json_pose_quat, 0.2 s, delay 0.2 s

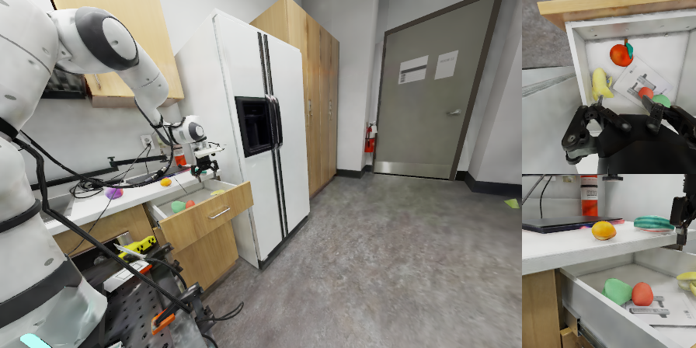R 396 -515 190, -2 1 -100, 2 100 1, 88. Camera -439 -182 449, 71 -63 -30, -69 -71 -13
{"arm": {"position": [0.396, -0.515, 0.190], "rotation": [0.012, -0.010, -1.000, -0.004], "gripper": 0.088}}

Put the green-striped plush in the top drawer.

{"arm": {"position": [0.489, -0.514, 0.258], "rotation": [0.003, 0.119, -0.993, -0.003], "gripper": 0.083}}
